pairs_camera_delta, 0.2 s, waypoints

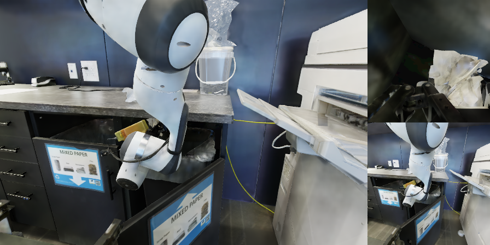R -125 3 833, 13 -55 83, 87 -34 -36, 51. Camera 161, 0 -95 -30

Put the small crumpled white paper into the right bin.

position x=+9 y=+13 z=+12 rotation rx=+0.0 ry=+2.7 rz=+2.0 grip=+37
